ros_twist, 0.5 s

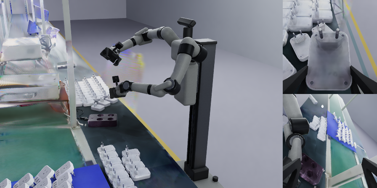R 441 -159 355, 16 97 -19, 75 1 66, 89. L 412 -181 109, -12 -85 -51, -99 11 5, 56. Camera 921 1695 819, -32 -88 -34, -94 35 0

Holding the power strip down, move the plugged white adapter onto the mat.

right_twist: {linear: {x: 0.000, y: 0.000, z: 0.000}, angular: {x: 0.00, y: 0.00, z: 0.00}}
right_gripper: {position: 0.090}
left_twist: {linear: {x: -0.001, y: -0.031, z: -0.094}, angular: {x: 0.29, y: -0.15, z: -0.24}}
left_gripper: {position: 0.015}
